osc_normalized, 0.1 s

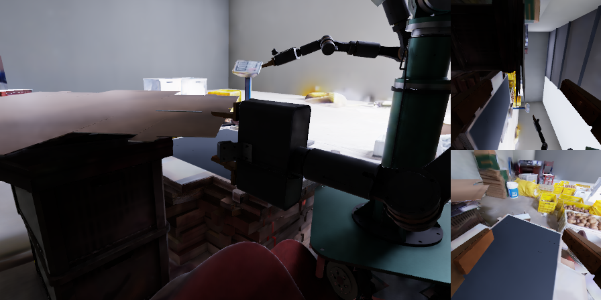R 355 -441 734, 94 -3 -35, -1 -100 4, 72. L 249 491 619, 91 -42 3, -3 1 100, 71. Camera 92 915 735, 31 -90 -29, -95 -33 0

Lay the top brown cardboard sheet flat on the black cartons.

[0.000, 0.000, 0.000, 0.000, 0.000, 0.000, -1.00, -0.034, 0.015, 0.003, 0.000, 0.000, 0.000, -1.00]
